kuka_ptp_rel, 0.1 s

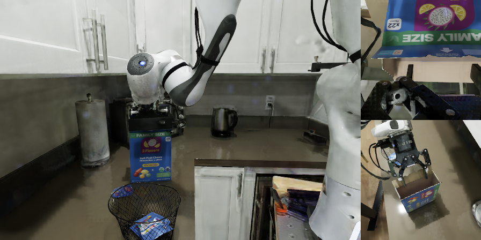R joints 21 16 -29 -126 -73 145 119, 607 -174 245, 32 -67 -67, 89 46 -3, 78. Camera 204 519 447, 36 -90 -23, -93 -37 0

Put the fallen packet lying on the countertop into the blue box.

PTP_REL {A1 -0.03, A2 -0.54, A3 0.04, A4 -0.27, A5 0.19, A6 -0.02, A7 -0.89}
GRIP(77.2)
